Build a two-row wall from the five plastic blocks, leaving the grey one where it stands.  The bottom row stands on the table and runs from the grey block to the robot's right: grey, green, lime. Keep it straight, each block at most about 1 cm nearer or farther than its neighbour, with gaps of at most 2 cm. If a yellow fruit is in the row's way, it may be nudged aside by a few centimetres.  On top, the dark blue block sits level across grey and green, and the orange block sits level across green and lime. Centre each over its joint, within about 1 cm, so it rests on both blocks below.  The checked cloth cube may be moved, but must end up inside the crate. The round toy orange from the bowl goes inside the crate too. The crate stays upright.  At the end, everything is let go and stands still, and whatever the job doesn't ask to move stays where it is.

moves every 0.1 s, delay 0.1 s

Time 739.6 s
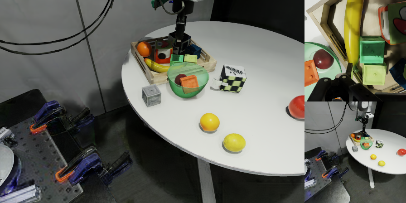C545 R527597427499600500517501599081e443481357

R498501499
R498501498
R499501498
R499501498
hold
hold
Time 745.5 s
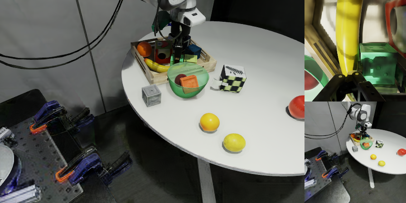C545 R527617427500600500516500599052e447492361

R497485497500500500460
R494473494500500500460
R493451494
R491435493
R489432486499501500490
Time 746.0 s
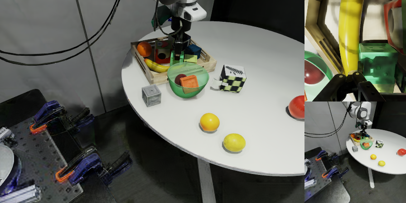C545 R527612427500600500517500599051e446489360

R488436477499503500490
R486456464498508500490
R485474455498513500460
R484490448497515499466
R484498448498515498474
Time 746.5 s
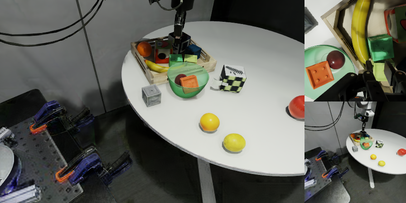C545 R524590418498600501523499597020e440472353

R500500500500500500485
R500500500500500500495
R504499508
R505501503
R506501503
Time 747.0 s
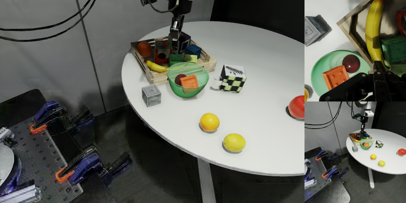C545 R521590411496600500528501596000e438467350

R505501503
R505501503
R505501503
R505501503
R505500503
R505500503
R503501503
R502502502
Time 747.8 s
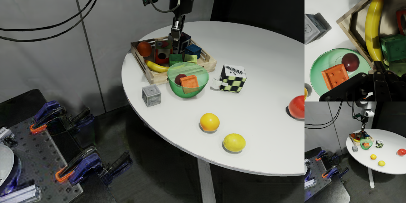C545 R522590412497600500527500596000e439467350

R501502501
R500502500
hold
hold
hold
